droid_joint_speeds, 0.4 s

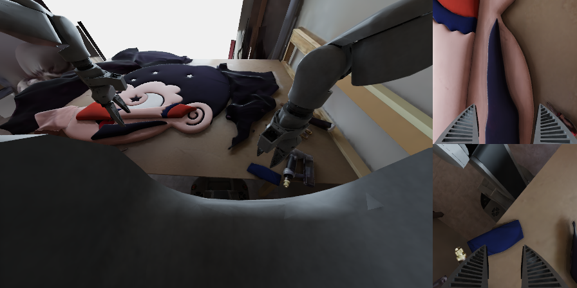R joints 47 -59 -142 -159 24 -49 52, 19 -169 124, 0 0 -100, 81 59 0, 55. L joints -41 58 154 -74 -32 9 -66, 266 497 124, 0 0 -100, -98 -18 0, 96. Base. Head 0 54. Camera -227 27 557, 60 0 -80, 0 -100 0

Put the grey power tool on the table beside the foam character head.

[0.29, -0.23, -0.55, 0.17, -0.45, 0.52, 0.25, 0.42, 0.00, 0.00, 0.00, 0.00, 0.00, 0.00, 0.00, 0.19, 0.000, -0.001, 0.000, 0.00, 0.00]
